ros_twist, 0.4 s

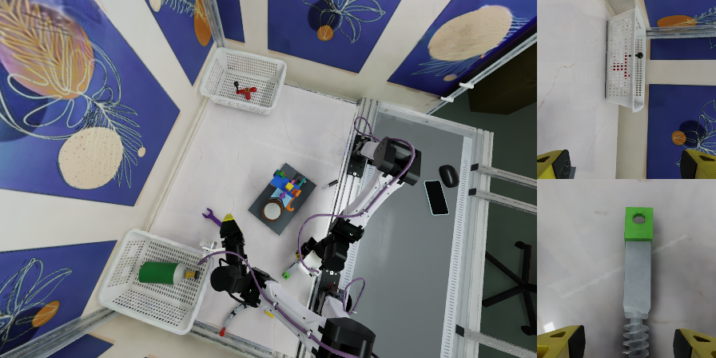R 126 207 52, 34 65 -68, 88 -48 -2, 43. L 421 137 192, 49 -85 -20, 5 -20 98, 57. Camera 293 115 847, 8 -22 -97, -95 -31 -1

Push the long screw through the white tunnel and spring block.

right_twist: {linear: {x: 0.000, y: -0.001, z: 0.001}, angular: {x: 0.00, y: 0.00, z: 0.00}}
right_gripper: {position: 0.043}
left_twist: {linear: {x: -0.002, y: -0.001, z: -0.005}, angular: {x: 0.00, y: 0.02, z: 0.00}}
left_gripper: {position: 0.056}
